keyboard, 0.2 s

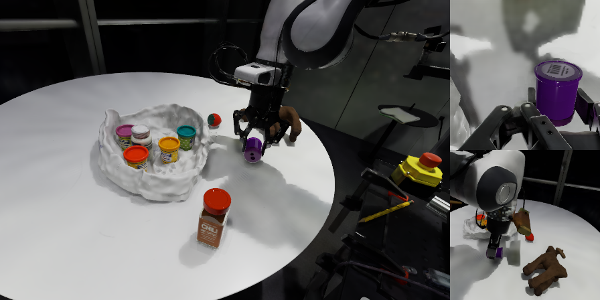R 121 323 462, -3 98 -18, 99 0 -17, 42. Camera 366, 8 58 81, 99 -14 0

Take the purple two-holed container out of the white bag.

> d2 f3 s1 x40
